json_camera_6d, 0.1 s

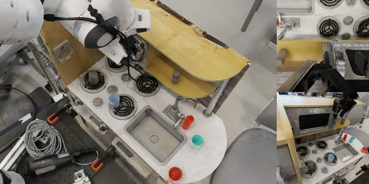R -24 -148 966, 13 32 94, -73 -61 31, 50. Camera 1149, 0 -48 -88
{"arm": {"position": [-0.024, -0.148, 0.966], "rotation": [-0.668, 0.729, -0.152, -0.733, -0.607, 0.306], "gripper": 0.050}}

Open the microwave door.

{"arm": {"position": [-0.011, -0.156, 0.978], "rotation": [-0.679, 0.717, -0.158, -0.721, -0.610, 0.329], "gripper": 0.050}}
